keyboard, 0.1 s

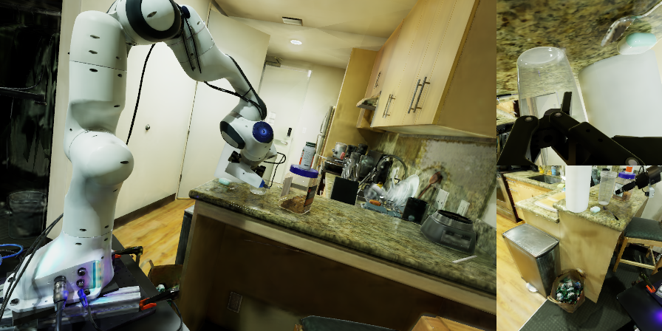R 34 240 1082, -6 55 83, -96 -26 10, 88. Camera 341, 4 19 98, 98 -22 0

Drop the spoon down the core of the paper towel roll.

> a7 r1 k4 e1 j2
